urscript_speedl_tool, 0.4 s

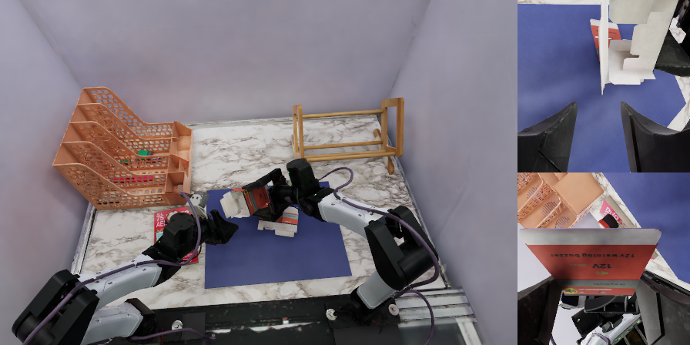R -32 791 441, -78 53 32, 26 75 -60, 81. L -108 835 376, 60 37 71, 75 -56 -35, 50. Camera 934, -1 83 56, 100 2 0

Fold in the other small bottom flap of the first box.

speedl(in_tool([0.000, -0.005, -0.002, 0.01, 0.01, -0.01]), a=5) # right
rq_move(54) # right
speedl(in_tool([0.070, 0.014, 0.048, -0.04, 0.02, 0.05]), a=5) # left
rq_move(111) # left
